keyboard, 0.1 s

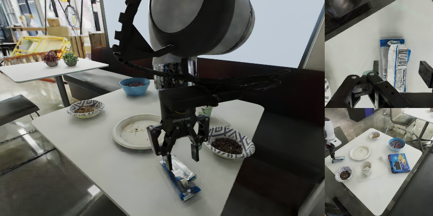R 47 272 268, 11 96 -25, -93 1 -38, 64. Camera 345, 0 45 89, 100 0 0

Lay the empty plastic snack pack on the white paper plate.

> d1 f6 s2
